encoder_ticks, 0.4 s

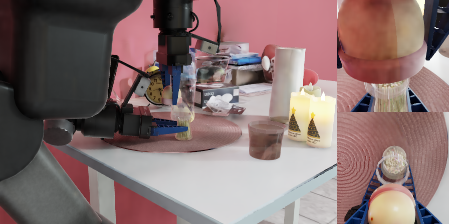R joints -101 -31 89 -106 90 -73 -147, 266 28 106, 0 0 -100, -42 -91 0, 47. L joints 30 9 -27 -103 -44 -22 56, 287 15 33, 83 -54 -11, -54 -84 0, 31. Camera -286 -585 270, 65 73 -24, 75 -67 0
901,1695,3064,847,3076,1221,377,47,2393,2154,1738,871,1547,1794,2685,31

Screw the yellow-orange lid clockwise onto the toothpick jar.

899,1696,3070,848,3076,1225,378,32,2391,2157,1736,871,1553,1796,2691,18
